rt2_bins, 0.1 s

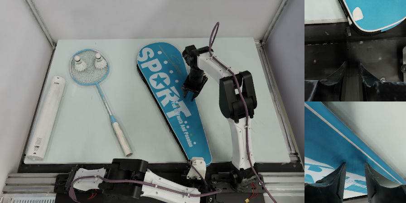R 378 -146 40, 1 -3 -100, -52 -85 2, 32. L 5 -122 18, 73 -5 -69, -4 -100 2, 16. Camera -183 3 947, 51 2 -86, 0 -100 -2

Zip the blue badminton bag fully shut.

0 128 128 128 128 128 128 159 127 128 128 128 128 129 209
